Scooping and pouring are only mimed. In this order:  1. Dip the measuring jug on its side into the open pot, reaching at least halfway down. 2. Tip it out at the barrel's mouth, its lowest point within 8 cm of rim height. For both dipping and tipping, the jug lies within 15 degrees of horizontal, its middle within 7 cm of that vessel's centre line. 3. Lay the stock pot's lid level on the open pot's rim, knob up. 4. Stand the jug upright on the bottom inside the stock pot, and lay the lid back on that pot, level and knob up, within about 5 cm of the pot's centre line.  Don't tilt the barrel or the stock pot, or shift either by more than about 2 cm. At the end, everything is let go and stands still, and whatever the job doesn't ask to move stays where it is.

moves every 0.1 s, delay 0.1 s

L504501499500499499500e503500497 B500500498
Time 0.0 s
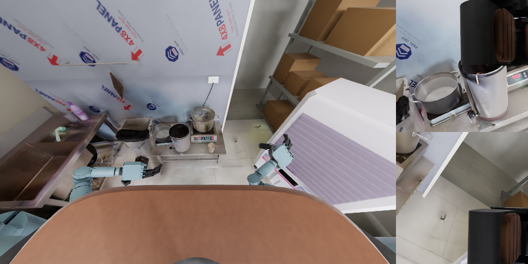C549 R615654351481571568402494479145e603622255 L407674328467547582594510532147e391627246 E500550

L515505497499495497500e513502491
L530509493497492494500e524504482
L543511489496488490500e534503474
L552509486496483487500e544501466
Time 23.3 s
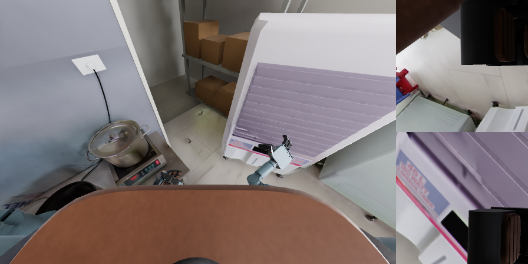C550 R609655352480571568402493479145e597622256 L463671297580539456485586550147e374621240 E500550

L473514501523531537500e487492527
L468508509524527536500e487491526
L468501515524524533500e487490525
L469496518523522530500e487489523
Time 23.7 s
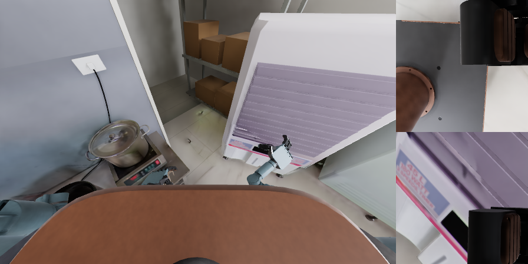C550 R609655352480571568402493479145e597622256 L451675299529584454476553581147e369618251 E500550

L472491519521518527500e489489520
L476488518519514523500e491491517
L482487516516511517500e492492513
L487490511511508513500e494494510
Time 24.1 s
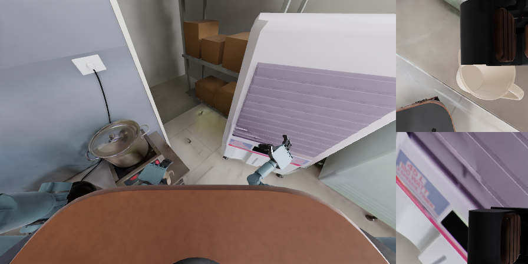C550 R609655352480571568402493479145e597622256 L440671307484597481486517598147e365614259 E500550

L493494506506504507500e497497506
L498498503502501502500e499499502
hold
hold
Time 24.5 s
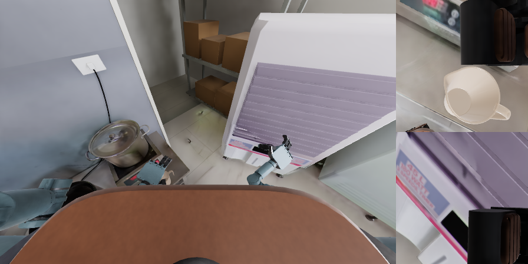C550 R609655352480571568402493479145e597622256 L437669309474596491491507599147e364613261 E500550

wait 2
L498506502
L495512503499500501500
L489524506498500503500
L485534508497500503500
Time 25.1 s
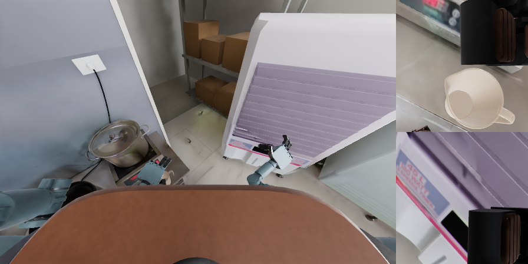C550 R609655352480571568402493479145e597622256 L435675311472596489491509599147e364613261 E500550

L482541509496500504500
L482546510496500504500
L486544508497500503500
L490540506498500503500
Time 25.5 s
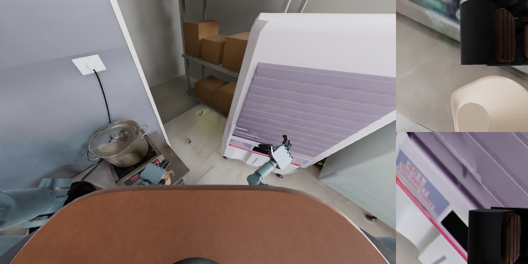C550 R609655352480571568402493479145e597622256 L427694315468593484490514599147e366614261 E500550

L495530502
L498522500
L499516499
L500510499
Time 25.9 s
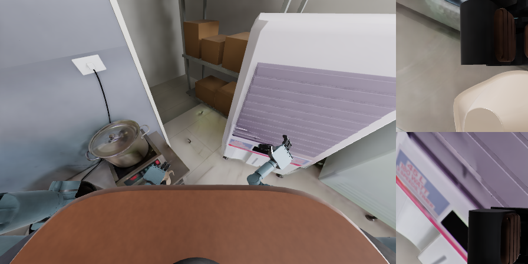C550 R609655352480571568402493479145e597622256 L426704316467593483490514598147e371616260 E500550

L501505500
hold
hold
hold
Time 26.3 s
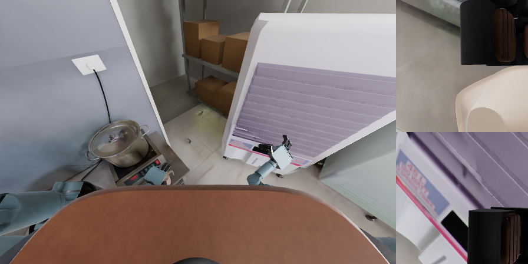C550 R609655352480571568402493479145e597622256 L426705316466593483490514598147e372617259 E500550

L500500500500500500460
L499500501500500500460
L499500501500500499460
L500500502500500499460
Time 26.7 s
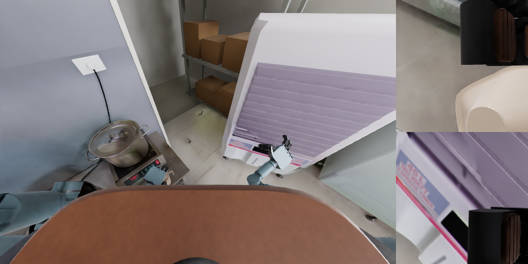C550 R609655352480571568402493479145e597622256 L426705316467593483490514598092e372617259 E500550

L499501502500500500460
L499500503500500500460
L499498503500500500460
L500495502500499500460
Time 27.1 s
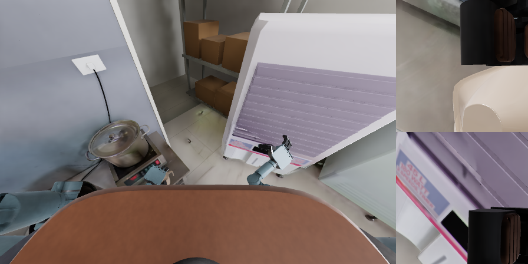C550 R609655352480571568402493479145e597622256 L426705317467593483490514598082e372617260 E500550

L499493501500495500490
L499493501500491500490
L499494500500485500490
L499494499500480499490
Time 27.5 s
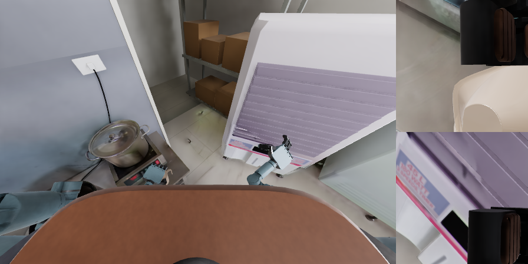C550 R609655352480571568402493479145e597622256 L424702318469593479476514596082e376618258 E500550

L500498498500476499490
L499502498500473499490
L499503497500474499490
L499503498500475500490
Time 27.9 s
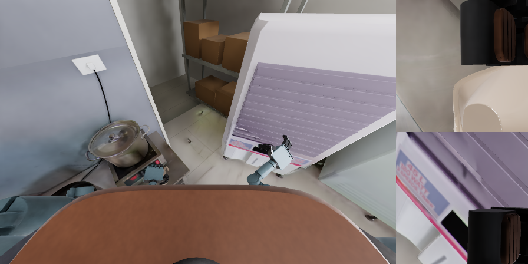C550 R609655352480571568402493479145e597622256 L424701317479593470445513582082e388622255 E500550

L500505498499480500490
L501506498499485499490
L501507500500491500490
L501507500500496500490
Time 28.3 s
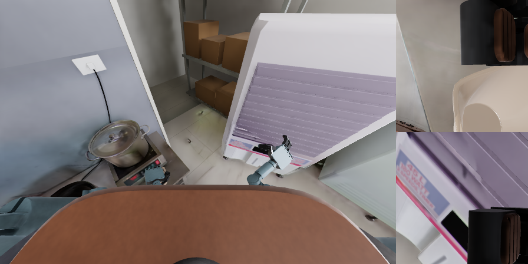C550 R609655352480571568402493479145e597622256 L423704316488593465424514564082e404623255 E500550

L500506500
L500504501
hold
hold
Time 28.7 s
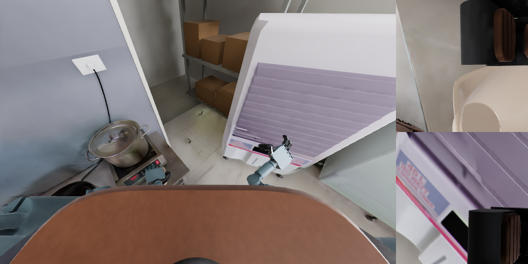C550 R609655352480571568402493479145e597622256 L423705317489593465423514562081e408622256 E500550

hold
hold
L501501499500500500539
L501500499500500500539
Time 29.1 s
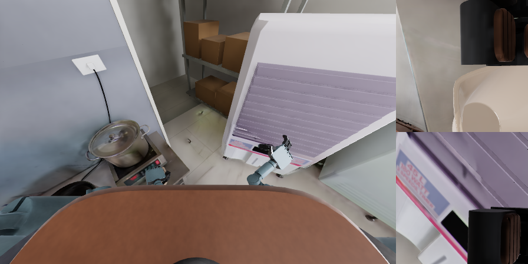C550 R609655352480571568402493479145e597622256 L423706317489593465422513562082e409622256 E500550

L501498499500499500526
L501497498
L503490498
L503483499
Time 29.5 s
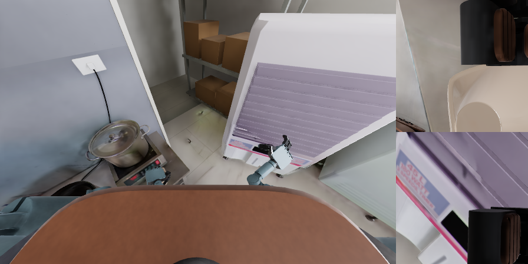C550 R609655352480571568402493479145e597622256 L424703316489593465422514561107e407622255 E500550

L503478499500504501500
L503474498501507502500
L505476496502513503500
L507479494502520504500
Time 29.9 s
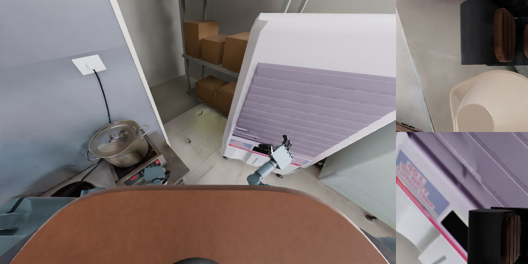C550 R609655352480571568402493479145e597622256 L426693315481593467429511570108e397623254 E500550

L509484493502526506500
L510487492502530507500
L510488491503531507500
L510489491503532508500
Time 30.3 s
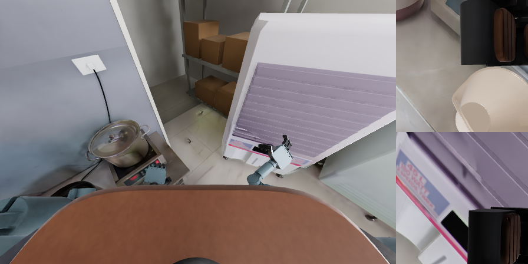C550 R609655352480571568402493479145e597622256 L430687311461591483466503594108e381621256 E500550

L509489492502532508500
L509488492503531507500
L507490494503527507500
L506492495502522506500
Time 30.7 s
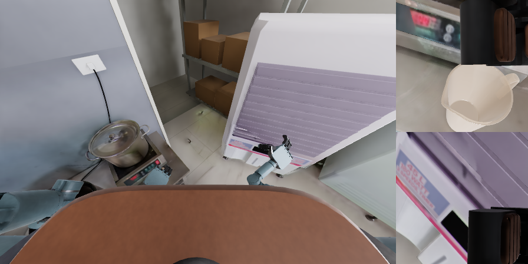C550 R609655352480571568402493479145e597622256 L435682307449585508513498599108e367614262 E500550

L504494497501515504500
L502496499501509502500
L502498500501504501500
hold
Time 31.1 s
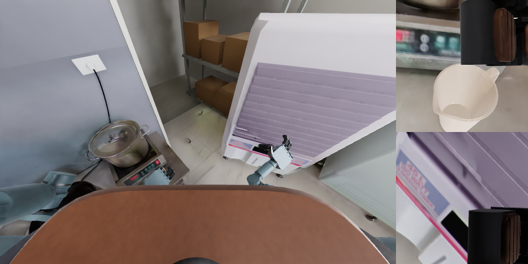C550 R609655352480571568402493479145e597622256 L436680306447583518529497596108e362610266 E500550

hold
hold
L498502501501502503535
L496504502503504505535
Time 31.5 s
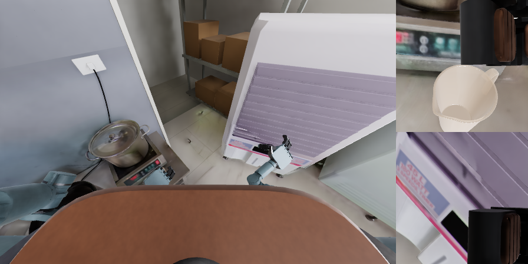C550 R609655352480571568402493479145e597622256 L436680306446582519530497595128e362609266 E500550

L493506505506508510513
L489509507508511516500
L486512509510514520500
L484514511511517523500
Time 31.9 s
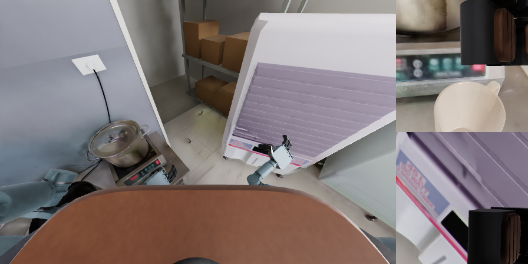C550 R609655352480571568402493479145e597622256 L432683309436568535544495590141e362608268 E500550

L484514512512518524500
L483514512512518524500
L485517510511515522500
L487518509510513519500
